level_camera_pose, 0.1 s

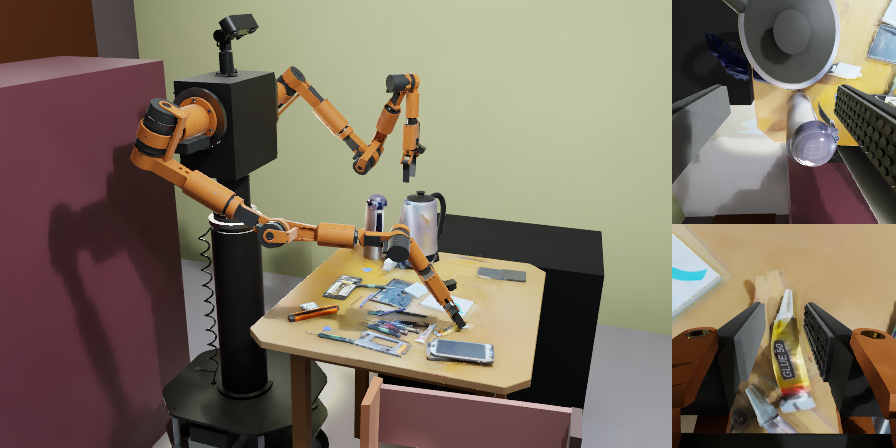R 335 857 1577, 53 84 14, 25 0 -97, 30. L 248 607 2105, -1 100 -2, -34 -2 -94, 73. Camera 890, 0 34 94, 100 0 0
R584714644553584514525500403030 L562652776499600498466498406073

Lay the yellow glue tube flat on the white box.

R584715644553584514525500403032
